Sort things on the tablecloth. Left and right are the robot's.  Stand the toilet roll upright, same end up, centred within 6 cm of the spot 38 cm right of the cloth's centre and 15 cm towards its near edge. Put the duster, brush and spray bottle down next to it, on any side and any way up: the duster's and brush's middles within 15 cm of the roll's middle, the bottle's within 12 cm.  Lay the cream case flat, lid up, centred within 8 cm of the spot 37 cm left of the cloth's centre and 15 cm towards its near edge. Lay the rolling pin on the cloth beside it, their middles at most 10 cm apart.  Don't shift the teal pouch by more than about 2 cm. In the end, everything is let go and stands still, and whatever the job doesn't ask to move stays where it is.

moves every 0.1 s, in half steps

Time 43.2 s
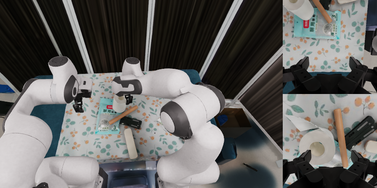C556 R478734397482598493547502412084e543613314 L427698365501600502504502400085e429615245

R498500500500500500469
R494516501500500500470
R490532501500500500485
R488548501
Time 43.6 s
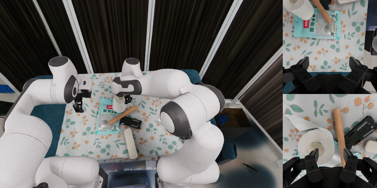C556 R478735396483598492547501412054e543614315 L427698365501600502504502400085e429615245

R484562502
R481568506
R479568508
R481558512
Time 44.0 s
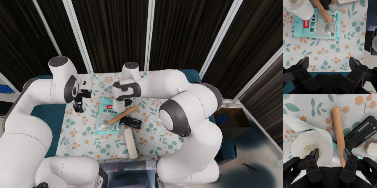C556 R478741395484598493547501412054e543615317 L427698365501600502504502400085e429615245

R483548512
R484534515
R484526515
R484520515
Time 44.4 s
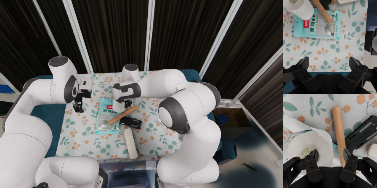C556 R477744395484598492547501412054e542616320 L427698365501600502504502400085e429615245

R484518515
R486518515
R486518515
R487518513
R489514511
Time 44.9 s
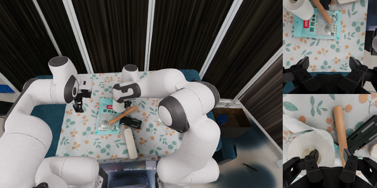C556 R476746395483598493547502412054e542617321 L427698365501600502504502400085e429615245

R491508509
R493502505
R498496502
R502494498
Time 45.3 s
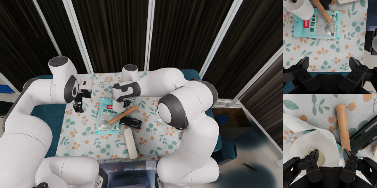C556 R475747397482598492547502411054e542618323 L427698365501600502504502400085e429615245

R502494496
R504494496
R505494494
R505494494
R505494494
R505494494
R505494494
R505494494
R505496494
R505496494
R503498494
